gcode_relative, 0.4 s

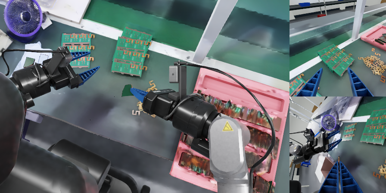R 292 -103 230, 13 89 -43, 51 -43 -74, 2. L 344 79 154, 80 -48 -36, -53 -85 -3, 55. Camera 135 -205 871, 23 11 -97, 41 -91 0

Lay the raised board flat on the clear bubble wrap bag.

T1 G91 G1 X0.0 Y0.0 Z0.0 A0.0 B0.0 C0.0 S0.0
T2 G91 G1 X-59.2 Y-97.3 Z50.4 A4.4 B-14.4 C-23.6 S55.6
